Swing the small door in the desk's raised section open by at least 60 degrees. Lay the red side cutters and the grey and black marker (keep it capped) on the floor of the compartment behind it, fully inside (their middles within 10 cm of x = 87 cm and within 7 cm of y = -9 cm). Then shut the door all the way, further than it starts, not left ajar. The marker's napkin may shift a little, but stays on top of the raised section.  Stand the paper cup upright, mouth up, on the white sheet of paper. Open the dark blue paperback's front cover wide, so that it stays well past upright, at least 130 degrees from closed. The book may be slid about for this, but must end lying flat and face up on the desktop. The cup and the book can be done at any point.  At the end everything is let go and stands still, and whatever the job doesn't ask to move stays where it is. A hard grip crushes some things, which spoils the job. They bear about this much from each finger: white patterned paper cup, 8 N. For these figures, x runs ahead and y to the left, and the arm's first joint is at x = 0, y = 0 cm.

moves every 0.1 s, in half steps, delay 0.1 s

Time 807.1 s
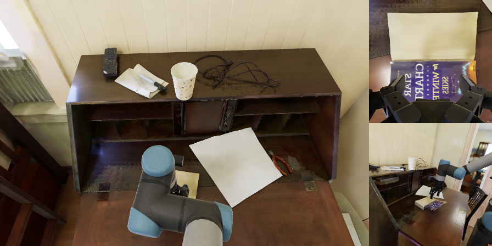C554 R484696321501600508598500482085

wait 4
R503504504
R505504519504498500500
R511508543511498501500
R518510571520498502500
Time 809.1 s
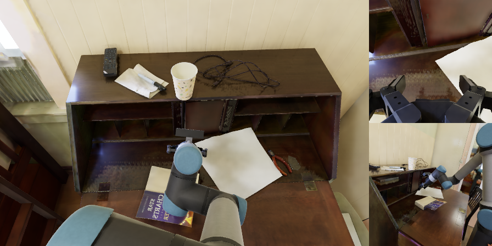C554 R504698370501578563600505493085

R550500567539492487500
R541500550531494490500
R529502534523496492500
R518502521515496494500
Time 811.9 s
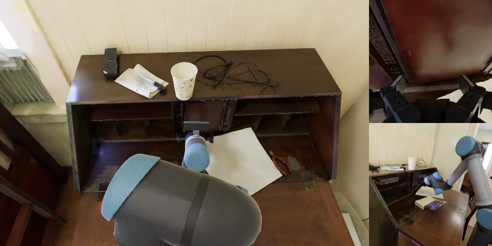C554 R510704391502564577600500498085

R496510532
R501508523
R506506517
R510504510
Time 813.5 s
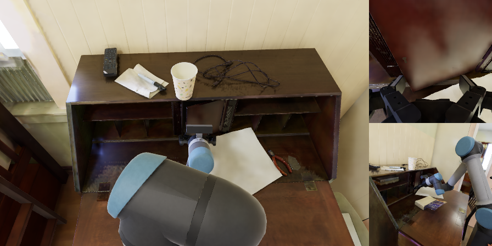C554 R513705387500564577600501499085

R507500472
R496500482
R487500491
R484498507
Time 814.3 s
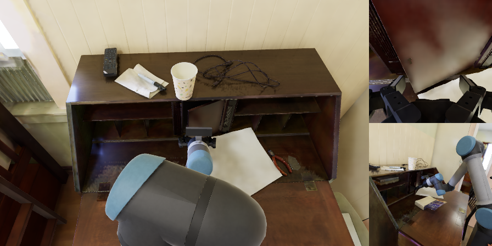C554 R512705386502564577600500498085

R509500521
R519500506
R520502497
R521502482
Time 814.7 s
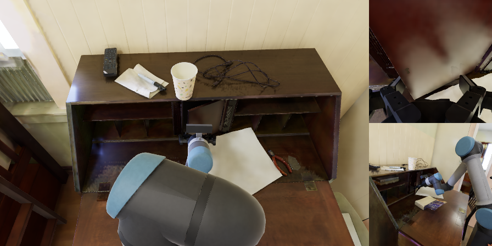C554 R513705389502564577600500498085

R520502472
R523500462
R522500464
R526500462
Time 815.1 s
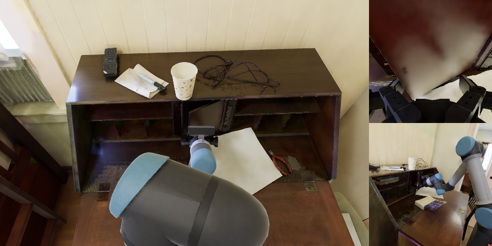C554 R515705386501564577600500499085

R528500461
R531500460
R528498465
R530498466
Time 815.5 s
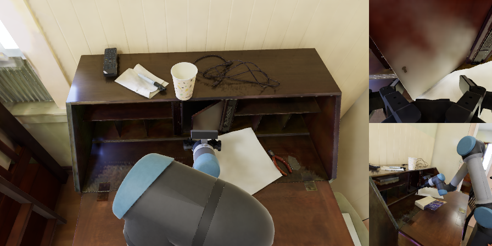C554 R518705381501564577600500498085

R530496466
R531496465
R526496469
R529496468
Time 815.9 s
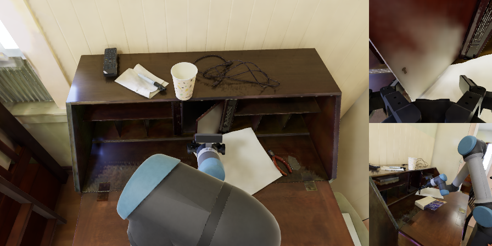C554 R521705378501564577600500498085

R531496469
R534496468
R529496473
R531496474500498500500
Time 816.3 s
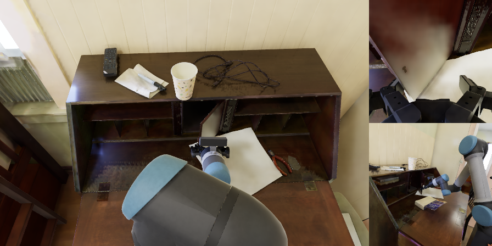C554 R525705374502564577600500498085

R532498474500494500500
R535498474500492500500
R530498478500494500500
R533498477500492500500
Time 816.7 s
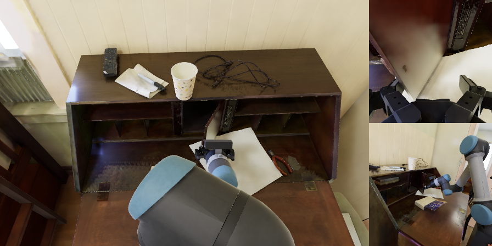C554 R529705372500564577600500500085

R537498479500492500500
R538498480500490500500
R533498482500490500500
R536498485500488500500
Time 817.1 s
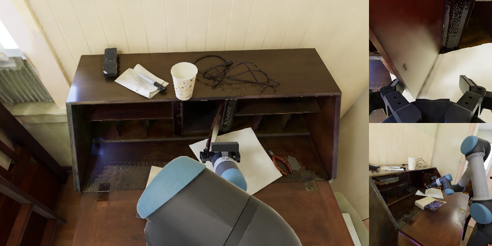C554 R533705370497564577600500504085

R537498486500488500500
R540498486500486500500
R535496490500488500500
R539496492500488500500
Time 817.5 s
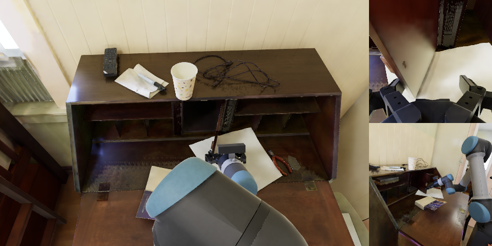C554 R538706368493564576600500510085

R540496494500486500500
R544496495500486500500
R539494496500488500500
R539494499500488500500
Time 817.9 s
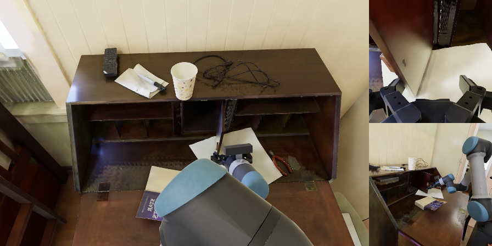C554 R543706367488564576599500515085

R541494500500488500500
R545494502500486500500
R537494502501488498500
R539494503501486498500
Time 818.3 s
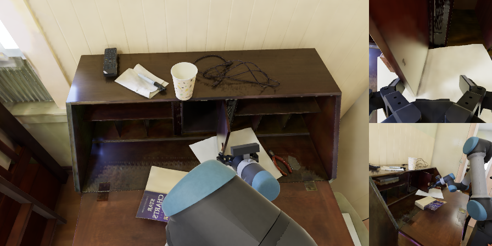C554 R547706367485565575598500520085

R540496506501486498500
R544496508500486500500
R537498507500488500500
R539498508500488500500
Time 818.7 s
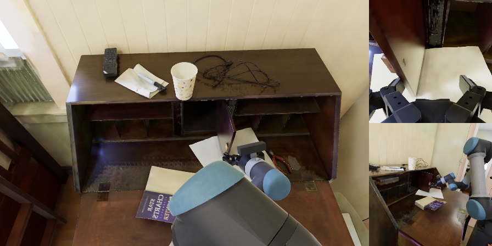C554 R552705368481564574597500525085

R540500511500488500500
R542500512500486500500
R535500510499488502500
R536500513499488502500
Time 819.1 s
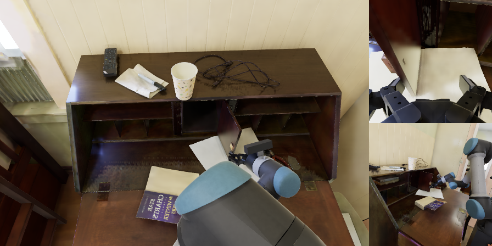C554 R556705369477564573595499530085

R537500516499488502500
R540500518500486500500
R534500517500488500500
R534500517500488500500
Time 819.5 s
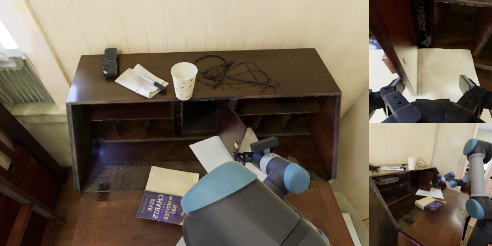C554 R561705371473565572594500535085

R533500518500488500500
R535500519500488500500
R530500516500490500500
R531488494499492502500
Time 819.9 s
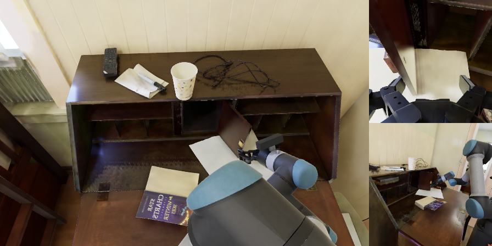C554 R565705374470565570592499540085

R530474471
R530464455
R531454444
R522462453
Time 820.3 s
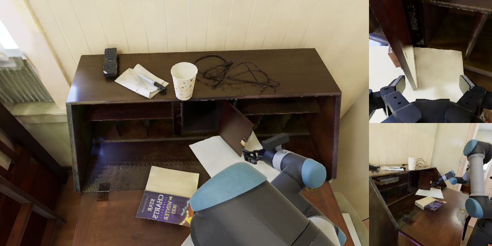C554 R568702371468565569591500542085

R514472467
R507484479
R501490489
R499494493
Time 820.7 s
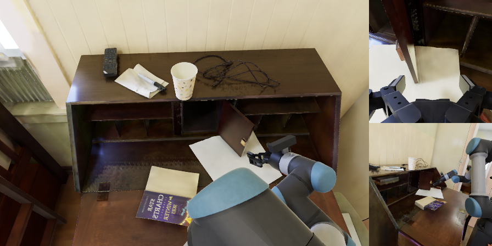C554 R570699367468565569591500542085

R497496496
R497498496
hold
hold
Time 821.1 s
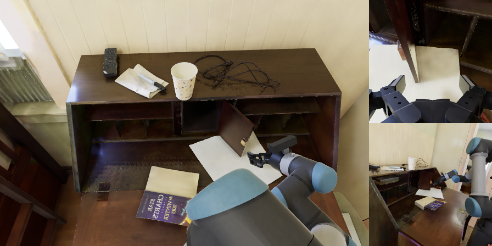C554 R570699366468565569591500542085

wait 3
R516504495
R557512484502498501500
R611522461502496501500
R663532437504494502500
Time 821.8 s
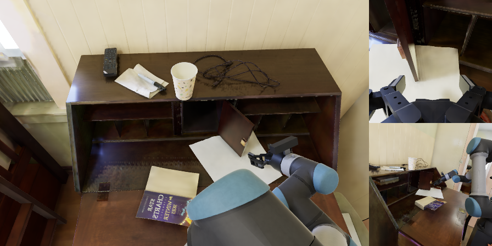C554 R575700364467564569590500543085

R693536415505492503500
R695534407506492501500
R663528416506494501500
R613518439506496501500
